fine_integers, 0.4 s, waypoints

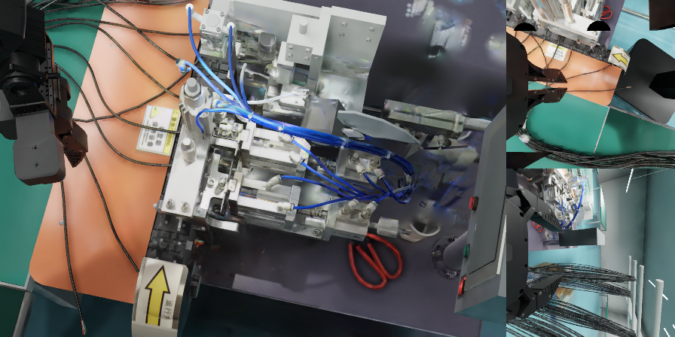R 271 -235 224, 96 13 -25, 13 -99 0, 108. L 340 410 61, -7 -8 -99, -57 82 -3, 12. Camera 164 41 1114, 25 13 -96, 46 -89 0
27087,-23511,22368,-24164,-1655,-18727,10780,33978,41003,6097,9144,-29118,828,1211

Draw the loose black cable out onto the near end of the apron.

27087,-23511,22368,-24164,-1655,-18727,10780,40791,45095,5072,13944,-28416,-215,4
